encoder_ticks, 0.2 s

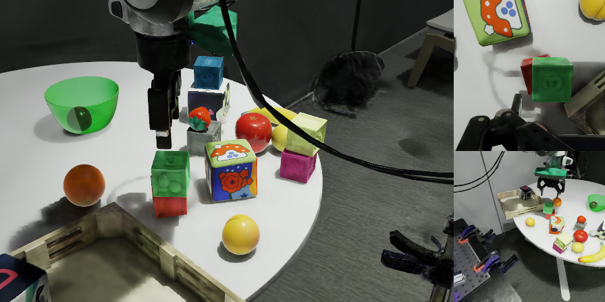R joints 12 31 -16 -109 12 139 -35, 635 -36 159, 1 -1 -100, -41 91 -1, 88. Camera 225 570 572, 39 -76 -52, -89 -45 0
2182,2395,1869,811,2182,3626,1652,88

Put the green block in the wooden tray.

2174,2408,1875,831,2186,3616,1634,88
